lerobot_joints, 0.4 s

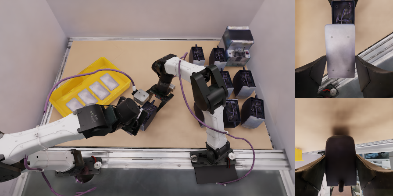R joints 28 123 92 -72 -27 65, 251 -48 64, -40 30 -87, -63 -78 2, 61. L joints -70 70 63 -47 -20 -25, 142 45 182, 50 -39 -77, -62 -78 0, 60. Camera -117 -5 842, 47 -2 -88, -6 -100 -1
{"right_j1.pos": 28.1, "right_j2.pos": 122.7, "right_j3.pos": 92.4, "right_j4.pos": -71.6, "right_j5.pos": -26.9, "right_j6.pos": 64.8, "right_grip.pos": 69, "left_j1.pos": -70.3, "left_j2.pos": 70.4, "left_j3.pos": 63.3, "left_j4.pos": -47.0, "left_j5.pos": -19.7, "left_j6.pos": -25.0, "left_grip.pos": 69}

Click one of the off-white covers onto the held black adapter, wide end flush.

{"right_j1.pos": 28.1, "right_j2.pos": 122.7, "right_j3.pos": 92.4, "right_j4.pos": -71.6, "right_j5.pos": -26.9, "right_j6.pos": 64.8, "right_grip.pos": 46, "left_j1.pos": -69.2, "left_j2.pos": 72.8, "left_j3.pos": 64.1, "left_j4.pos": -44.1, "left_j5.pos": -19.0, "left_j6.pos": -23.5, "left_grip.pos": 46}
